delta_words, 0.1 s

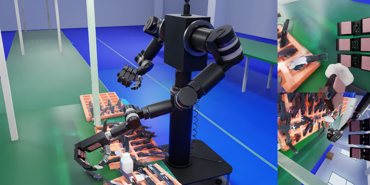R -61 645 1886, 59 18 -79, -67 -42 -61, 66, tips -27 91 161, -18 158 184, -22 182 160, -20 202 133. L -222 865 1232, -13 96 24, 66 -9 74, 30, tips -21 -99 157, -33 -128 147, -40 -149 123, -39 -166 96. Camera 945, 0 34 94, 100 0 0

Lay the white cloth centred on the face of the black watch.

R right 0 close 1t500500500i501501501m501501500r500500500 L right 1 down 2 near 2 tipaway 0 close 1t499500499i500500500m500501499r500501499
